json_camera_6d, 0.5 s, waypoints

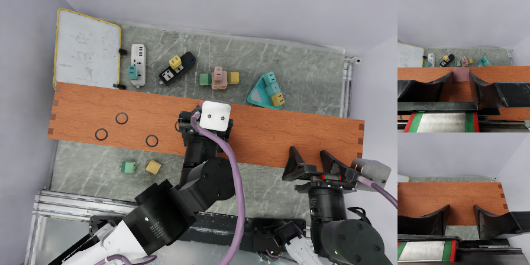R 241 43 466, 10 -91 41, 99 11 0, 66. L 20 -46 468, 16 -90 41, 99 15 -4, 44. Camera 853, 1 -7 -100
{"right": {"position": [0.241, 0.043, 0.466], "rotation": [0.043, -0.404, -0.914, 0.994, 0.108, -0.001], "gripper": 0.066}, "left": {"position": [0.020, -0.046, 0.468], "rotation": [0.023, -0.411, -0.911, 0.987, 0.152, -0.044], "gripper": 0.044}}

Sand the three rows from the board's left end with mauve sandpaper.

{"right": {"position": [0.244, 0.054, 0.493], "rotation": [-0.010, -0.497, -0.868, 0.994, 0.091, -0.064], "gripper": 0.066}, "left": {"position": [0.037, -0.037, 0.495], "rotation": [0.081, -0.472, -0.878, 0.975, 0.222, -0.029], "gripper": 0.029}}
